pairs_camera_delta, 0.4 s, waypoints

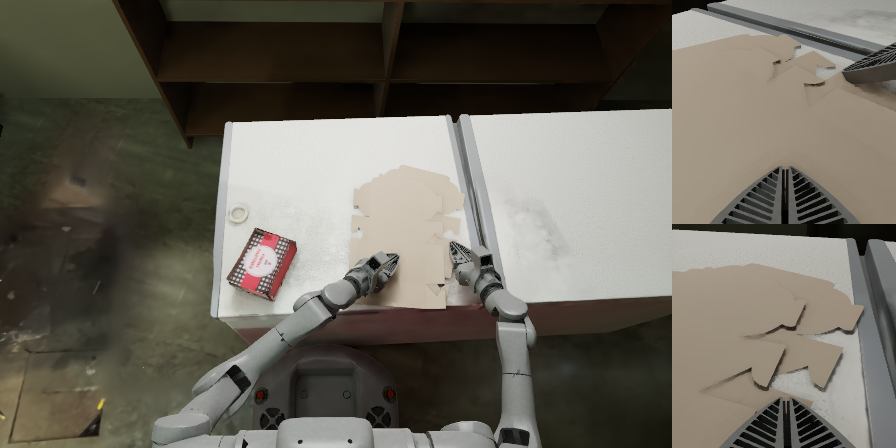R 367 68 1382, -22 -49 85, 97 -21 12, 1. L 181 105 1358, 58 -27 76, 68 68 -28, 1. Camera 1304, 2 -40 -92

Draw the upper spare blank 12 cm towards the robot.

R: position x=-1 y=+3 z=+3 rotation rx=-0.2 ry=+0.1 rz=-0.4 grip=-1 | L: position x=+0 y=+39 z=-14 rotation rx=-0.3 ry=+0.1 rz=+0.5 grip=+1
